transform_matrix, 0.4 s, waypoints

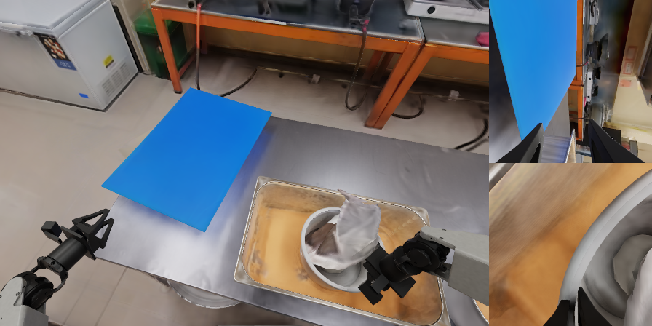R 269 -271 120, -15 19 -97, 83 56 -2, 6. L 415 435 214, 89 -38 -26, 24 -11 96, 38. Base. Head 0 55. Camera 161 59 832, 57 0 -82, 0 -100 -1
right matrix: -0.537 0.830 -0.154 0.269 0.807 0.558 0.192 -0.271 0.245 -0.021 -0.969 0.120; gripper: 0.006
left matrix: 0.393 0.242 0.887 0.415 0.920 -0.106 -0.379 0.435 0.002 0.964 -0.264 0.214; gripper: 0.038
base: 0.000 0.000 0.000
head: 0.001 0.967

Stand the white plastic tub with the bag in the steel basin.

right matrix: -0.526 0.832 -0.174 0.260 0.813 0.552 0.185 -0.277 0.250 -0.044 -0.967 0.106; gripper: 0.033
left matrix: 0.393 0.241 0.888 0.415 0.920 -0.105 -0.379 0.435 0.003 0.965 -0.263 0.214; gripper: 0.040
head: 0.000 0.969
